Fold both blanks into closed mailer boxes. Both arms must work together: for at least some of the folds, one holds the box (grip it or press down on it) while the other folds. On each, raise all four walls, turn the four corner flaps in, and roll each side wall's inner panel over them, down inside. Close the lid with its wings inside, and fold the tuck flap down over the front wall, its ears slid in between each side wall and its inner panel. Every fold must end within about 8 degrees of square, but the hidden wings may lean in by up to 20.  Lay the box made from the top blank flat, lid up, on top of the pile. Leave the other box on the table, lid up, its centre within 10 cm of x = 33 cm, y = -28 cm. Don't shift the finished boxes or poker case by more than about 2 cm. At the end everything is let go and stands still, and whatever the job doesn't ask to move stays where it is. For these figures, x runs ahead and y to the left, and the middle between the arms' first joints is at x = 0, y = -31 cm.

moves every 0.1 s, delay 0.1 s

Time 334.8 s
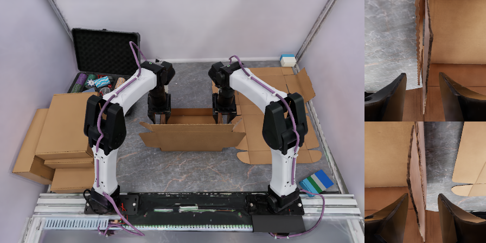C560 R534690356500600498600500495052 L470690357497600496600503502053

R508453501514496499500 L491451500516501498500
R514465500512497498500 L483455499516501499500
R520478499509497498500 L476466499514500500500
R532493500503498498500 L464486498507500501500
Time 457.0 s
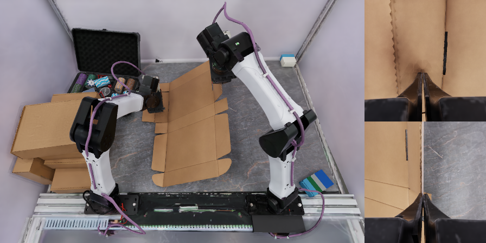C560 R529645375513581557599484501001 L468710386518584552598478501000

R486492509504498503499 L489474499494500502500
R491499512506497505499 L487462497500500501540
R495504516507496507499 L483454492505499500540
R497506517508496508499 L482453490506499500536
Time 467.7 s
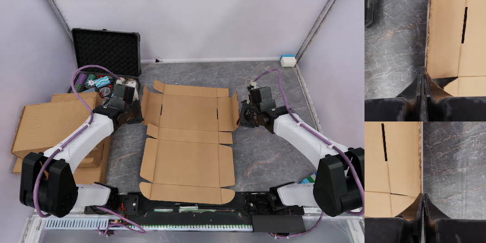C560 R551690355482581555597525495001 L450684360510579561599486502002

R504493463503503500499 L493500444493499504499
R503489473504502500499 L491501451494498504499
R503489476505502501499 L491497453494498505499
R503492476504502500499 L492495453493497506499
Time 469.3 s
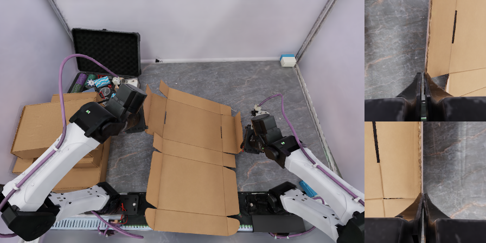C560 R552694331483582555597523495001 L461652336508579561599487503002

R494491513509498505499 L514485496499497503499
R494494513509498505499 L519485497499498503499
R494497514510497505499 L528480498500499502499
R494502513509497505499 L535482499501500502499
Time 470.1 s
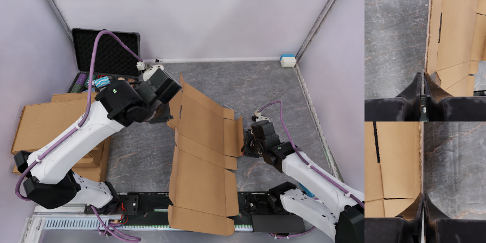C560 R555702331486581556597522493001 L481640337510578562599487501002

R493501508506496504499 L511501497
R494503505504496504499 L508504497500502501499
R495504501502496503499 L507504498501503501499
R495503499501496503499 L509501499501504499499
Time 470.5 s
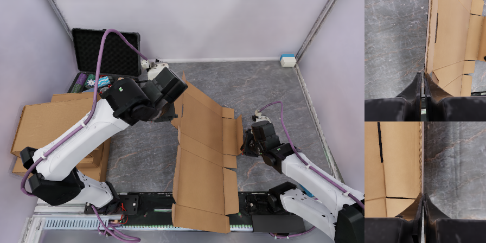C560 R554702333485579559597523494001 L483639338510577563599486501002

R495501499501496503499 L500511500503506498499
R495500498501496503499 L489520503504507497499
R495500498501496502499 L479530502504508497499
R496500498501496502499 L475528502504508496499
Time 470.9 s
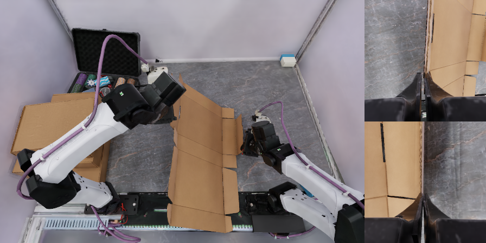C560 R554702333485579560597523494001 L479646339510576564599487500002

R496500498500497502499 L478526502504508495499
R496500498500497503499 L482529501504508496499
R496500497500497503499 L483533501503508497499
R496500497500497503499 L484535501503508498499
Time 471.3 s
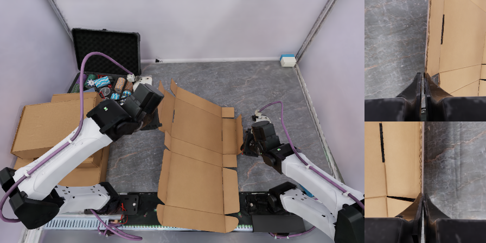C560 R554702333485579560597523494001 L470654339511575565599485500002

R495500497500496502499 L492524500502508498499
R497501496499497502499 L493525500503507498499
R497501495499497501499 L493528500503507497499
R498501494498498501499 L488539499503506498499
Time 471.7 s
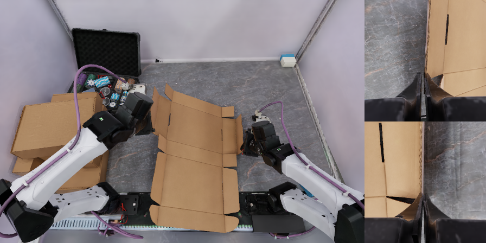C560 R554702333485579560597523494001 L464663340512574566599485499002

R497500494498497501499 L493528499502506498499
R499499493 L495528498502505498499
R500499490498499501499 L495530497502505498499
R501498487497500501499 L490540494502503499499
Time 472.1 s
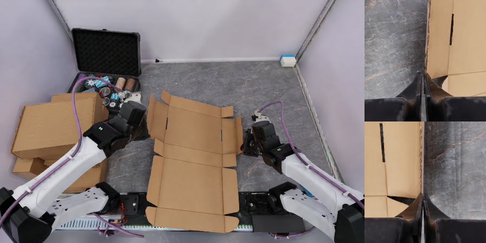C560 R554702333484579560597524495001 L458675340512574566599484500002

R501498488 L494530495502503499499
R501498486497501500499 L495529492501503499499
R501498484497501500499 L495530489500502500499
R502497480497502500499 L491538484500501500499
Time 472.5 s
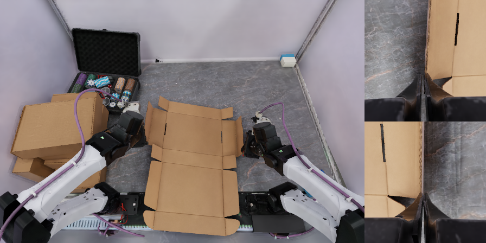C560 R554702330484579558597524495001 L455685337511575565599485501002

R502497483 L493530486
R501497484499501500499 L495527484499500500499
R502497486 L497522483
R502498486501501499499 L497523481499500501499
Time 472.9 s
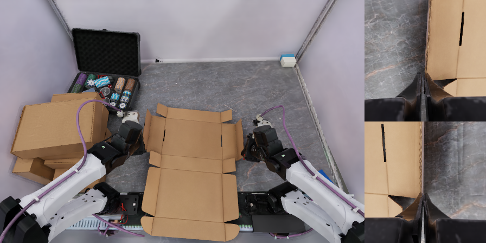C560 R554701326483580558597525495001 L453692333511576565599485501002

R501496488 L496523480
R500496491 L496518485
R498497495502501501499 L496518486498501502499
R497498497503500502499 L497517488498501502499
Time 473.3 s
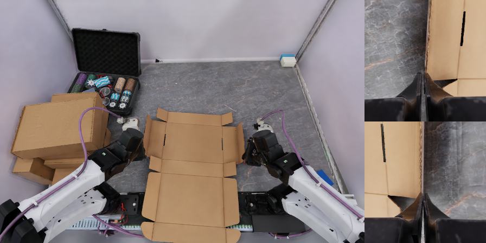C560 R554701323483580558597524495001 L453696330511575565599484502002

R495498498504499503499 L498518487498502502499
R495497499504499503499 L498518486498503502499
R495499500503498502499 L497519486497502503499
R495500499 L496520486496503503499
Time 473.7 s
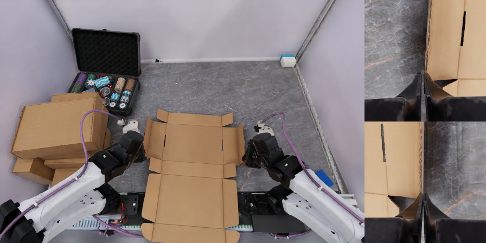C560 R554702322483579559597525495001 L453697329511574566599484501002

R495500500502498501499 L496521486495503504499
R495499500502498501499 L496520487495503504499
R495499501 L497518487495503504499
R495499501501498502499 L496517487494503504499
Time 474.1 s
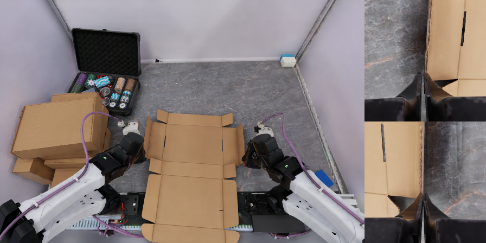C560 R554702322483578560597524495001 L453698329511574566599484501002

R495499501 L496517487494503504499
R495499501501498502499 L496516487495503503499
R496499501 L497516486494504503499
R496499501 L496515487495503503499
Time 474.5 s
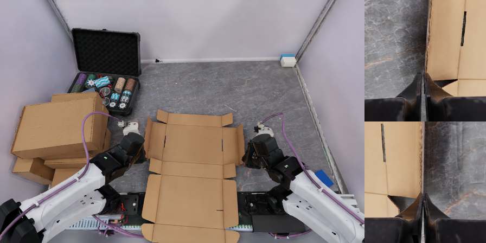C560 R554702322483578560597524495001 L453699329511574566599484501002

R496499501 L497512488495503503499
R496499501 L497510489495503503499
R496499501 L498507491496502502499
R497499501 L498505493496502502499
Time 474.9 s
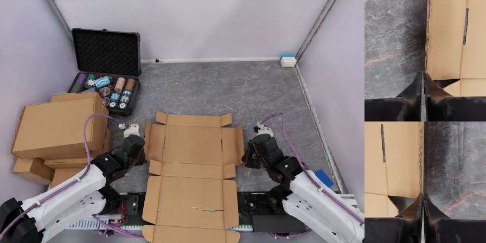C560 R554702322482578560597525496001 L452701327510575565599486501002

R497499501 L498505493497502501499
R497499501 L499503495497502501499
R498499501 L500502496
R498499501 L501501498
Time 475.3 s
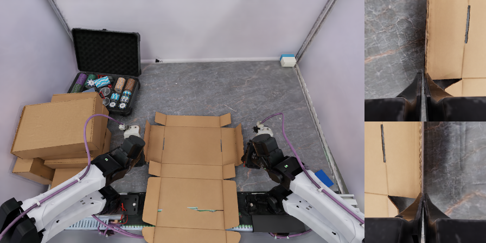C560 R553702322481578560597525497001 L451702326510577563599487500002

hold
hold
L501499501
L502498501
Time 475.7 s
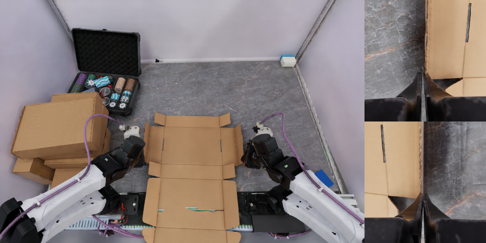C560 R553702322481578560597525497001 L451703325510578562599487500002

L502498501
L502498502
L502498502
L502498502
L502498502
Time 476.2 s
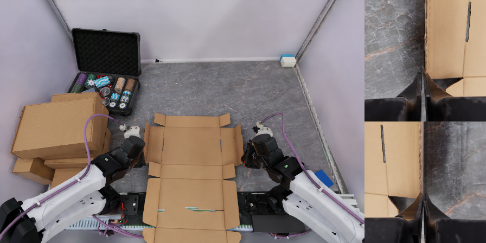C560 R553702322481578560597525497001 L451703325510578562599488499002

L502498502
R499499501501500501533 L502498502501499499533
R499499501501500501533 L502498502501500499533
R499498501501501501528 L502497503501499499528
R496490507504501502500 L502496503
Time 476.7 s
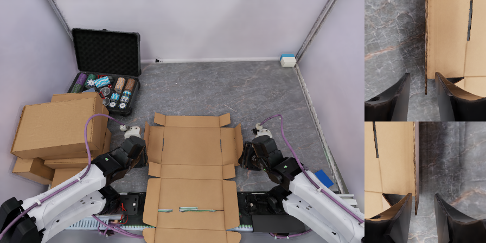C560 R554705320482580557597524498032 L451703325510578561599488499033

R495488509505502503500 L502496503
R496488510505502503500 L502496503
R497489510504503503500 L502496503
R499478510499501502500 L499483504497500495500
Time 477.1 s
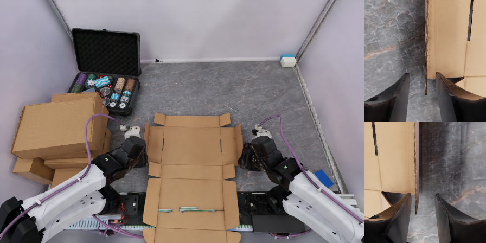C560 R554705319481580556597524498033 L451703325510579561599489499034

R500466510494500502500 L496470505492501492500
R502457509489498502500 L494459504488503489500
R505462500483494500500 L494458498484507488500
R501482504481492499509 L502478503482511492509
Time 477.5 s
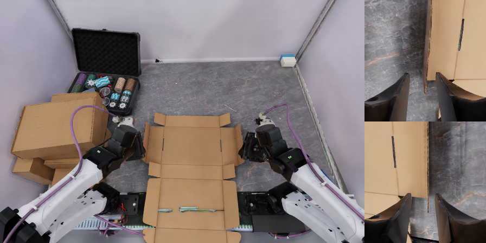C560 R553693325480580557596527495033 L449693329513580559598480506034

R497498512481491499509 L509496512480512496509
R492508523482491499507 L516509523480513498507
R493508517487493500500 L514511517485511499500
R492504523490494501500 L511505523489509498500
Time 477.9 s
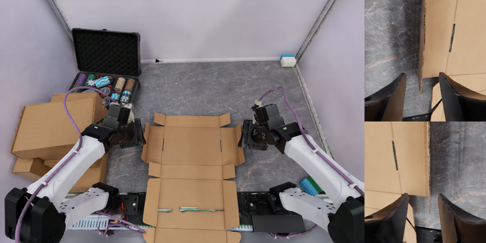C560 R553692333481591537597522494041 L451692337518590539597478505043

R491498530493494502500 L511496529493508497500
R491500540491495502500 L513498539490507498500
R494503528491495501500 L510503527491506498500
R494503524491495501500 L509505523489506499500
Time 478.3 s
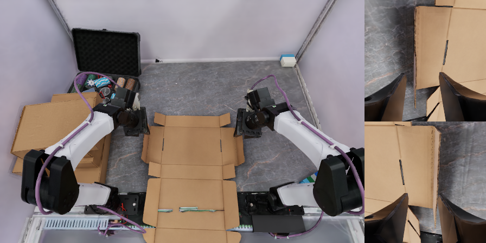C560 R550692344480593532597523495042 L454690347520592534597477503043

R494501524490495501500 L508503523488506498500
R493501530488495501500 L509501532487506499500
R495503523489496501500 L507504524489506498500
R497504514489496501500 L505505513489506499500
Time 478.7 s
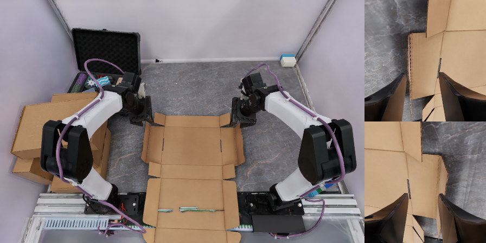C560 R548693356479594526597523496042 L457691359521594526597478502043

R498503507489496501500 L504503506489505499500
R499502508490497501500 L505501509490505498500
R499503507490497501500 L504502508490504498500
R501502502491498501500 L502504503491504498500
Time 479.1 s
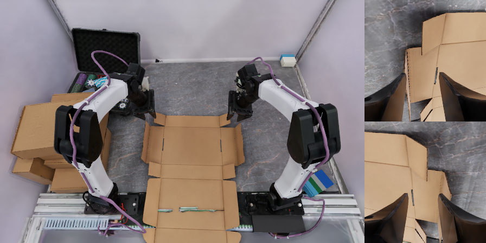C560 R546693363479596520597522497042 L458692366521596519598478501043

R501501500491498501500 L502502500491504499500
R501501498492498501500 L502502499492503498500
R501501498492498501500 L502501499493503498500
R501502498492498501500 L501502498493503498500
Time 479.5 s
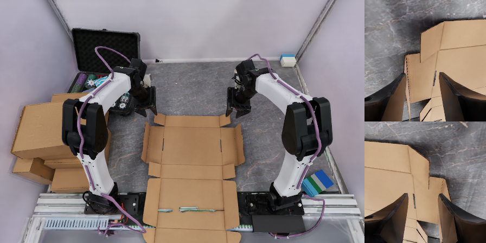C560 R545694367479596517597522497042 L459692370521597515598478501043

R501502498493498502500 L501502498493503498500
R502502496493498502500 L501502497494503498500
R502501493494498502500 L500502494494503498500
R502500491494498501500 L500502492495503498500
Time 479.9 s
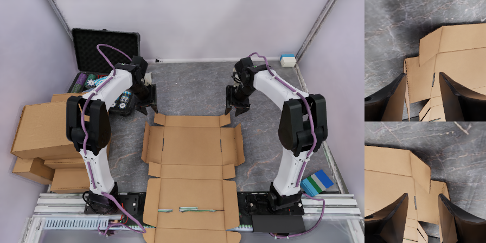C560 R545694369478597514597522497042 L460692372521597512598478501043

R502500491495498501500 L500501492495502498500
R502500491495499501500 L500501493496502498500
R502501491496499501500 L500501493496502498500
R502501492496499501500 L500502494497502498500
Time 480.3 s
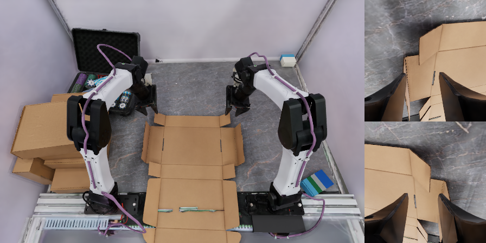C560 R545694368478597513597522497042 L460692371522597510598478501043

R502501495497499501500 L500501496498502499500
R501501497 L500501497
hold
hold
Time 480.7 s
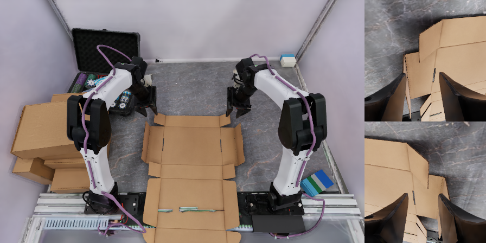C560 R546694366477597509597523497042 L459693370523597508597477500043

hold
R500499502
R500499501
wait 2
R498503501498499504500 L503506501496501497500
R497507502494499507500 L506512501492503493500
R495511502491498511500 L508517502488505490500
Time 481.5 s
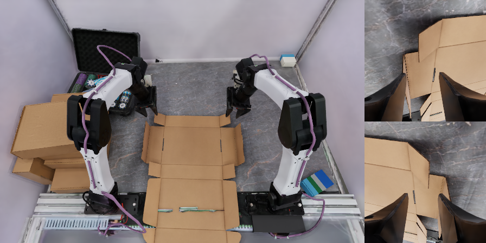C560 R545694367476597508597525498042 L460693370524597506597476499043

R496515500489497512500 L509519502487506488500
R492519496491497509500 L511518500491505491500
R488520494494498506500 L513517497495504493500
R485522495497498504500 L515517496498503496500
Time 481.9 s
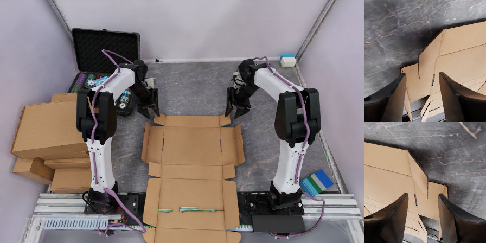C560 R545700368467594499594533496042 L462701371532594494595468499043

R485524497499499503500 L515520498500502497500
R487522495 L513519497
R484516494498500498500 L517513495499501502500
R482508494498500494500 L520504496499500505500
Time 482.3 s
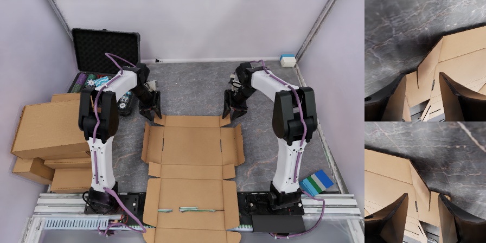C560 R543704369465594500594535497042 L463705371533594494594467498043

R484505495498501494500 L518500497500500505500
R486503498499501492500 L516498500500499507500
R491501499499502492500 L512496502501498508500
R494501499498503491500 L510496502500497508500
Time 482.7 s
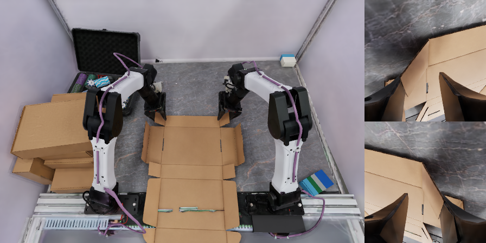C560 R537704368469595499595531499042 L469705371530595494595470496043

R493501497498502491500 L509496499499497508500
R495502496493502486479 L508497498495498514479
R497502495489501480479 L505498499491499520479
R500501495486501476484 L503498499488499525484
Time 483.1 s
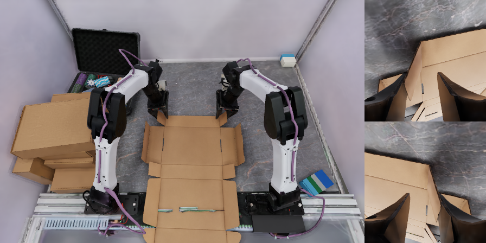C560 R534703371476597498597524498022 L472703373522597493597478495023

R503501490483500473500 L500499492485499528500
R508501483485501477494 L494498485486498523494
R511500481488502483494 L490497481489498517494
R514499479491502488495 L487494480492497512495
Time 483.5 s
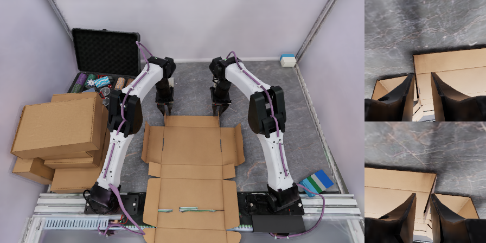C560 R532704372492599488600507498016 L475705375505599484600494495017

R511498485494502492500 L490492486495497508500
R508499490496502494500 L494494492498498506500
R506499493497501495500 L496494494499498504500
R505500494498501495493 L498495496500499503494
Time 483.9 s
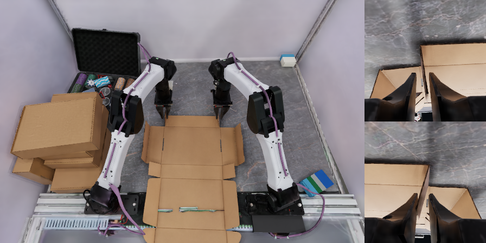C560 R534704369496599484600504497016 L473704372501598481600498496016

R503500496499501497493 L500495498500499502494
R501501498500500498495 L501496498
L502496499
R498501499 L502497501
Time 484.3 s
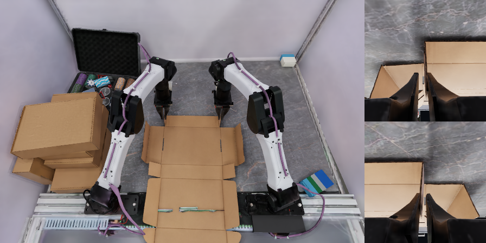C560 R535703368499599483600500496009 L472704371498598479600502498010

R498501499 L502497502
R499501499499500501491 L501497502501500499491
R500501499499500501491 L501498502501500499491
R500500500
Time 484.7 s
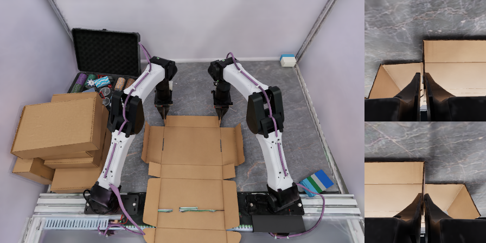C560 R535703368500599483600500496002 L472703371498598480600502497003

hold
hold
hold
hold
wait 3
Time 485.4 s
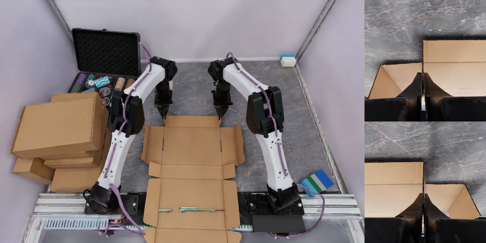C560 R535703368500599483600500496001 L472703371498598480600502497001

hold
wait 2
R499499505506500500499 L502500509508500499500
R497498512512501500499 L505501516515500498500
R497493514518501500499 L505496517520499498500
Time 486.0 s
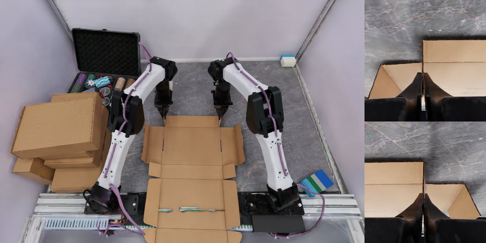C560 R535704368500599484600500497001 L472704371498598481600501497001

R497486517524502500499 L505489520524499498500
R496483521529502500499 L505486523528498499500
R496481525532502499499 L505485527531498499500
R495480528533502500499 L504487530532498499500
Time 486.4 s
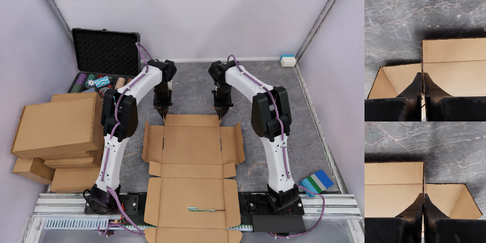C560 R535703369499600496600501497001 L472701371500600495600500497001

R496480530534502500499 L504489533532498499500
R496480531534502500499 L505491535532498499500
R496480531534502500499 L505491535532498499500
R495479532534502500499 L504490535532497499500
